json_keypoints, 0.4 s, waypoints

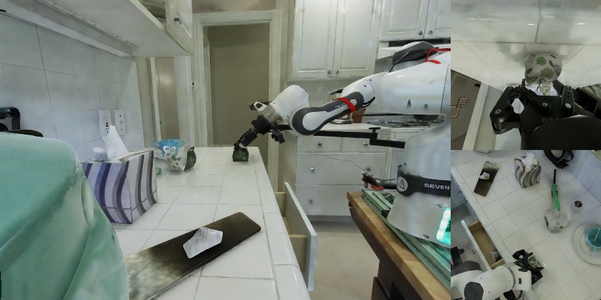R 485 -340 264, 75 5 -66, -6 100 1, 75. Camera 428 550 450, 11 -97 -21, -99 -11 -2
{"arm": {"points": [395.2, -346.2, 343.6, 487.7, -388.0, 263.8, 482.2, -292.9, 264.4]}}

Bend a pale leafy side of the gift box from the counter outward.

{"arm": {"points": [415.5, -347.4, 351.1, 495.8, -375.6, 260.2, 492.0, -309.1, 260.6]}}
